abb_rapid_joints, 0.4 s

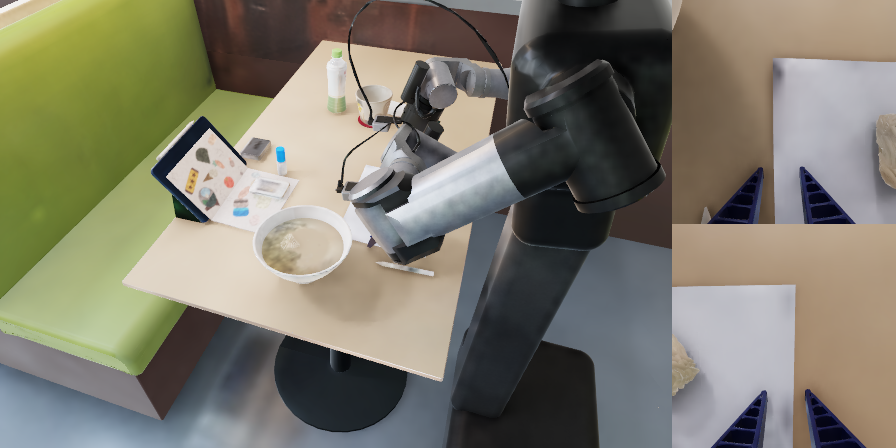R joints 2 -36 10 -116 -26 78 -70, 302 -299 14, 34 1 -94, 4 -100 0, 31. L joints -58 20 -82 -99 30 86 -10, 293 -14 14, 35 1 -94, 4 -100 0, 30. Camera 126 753 818, 23 -68 -69, -95 -31 0
T_ROB_R: MoveAbsJ [1.5,-35.9,10.3,-116.1,-26.5,78.2,-69.8], vmax, fine, tool0;
T_ROB_R: g_MoveTo 31.0;
T_ROB_L: MoveAbsJ [-58.4,19.5,-81.9,-98.6,30.2,85.5,-9.6], vmax, fine, tool0;
T_ROB_L: g_MoveTo 30.2;

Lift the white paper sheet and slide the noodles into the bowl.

T_ROB_R: MoveAbsJ [1.5,-35.8,10.3,-116.1,-26.3,78.1,-69.8], vmax, fine, tool0;
T_ROB_R: g_MoveTo 0.0;
T_ROB_L: MoveAbsJ [-58.3,19.4,-81.8,-98.4,30.5,85.7,-9.4], vmax, fine, tool0;
T_ROB_L: g_MoveTo 0.0;
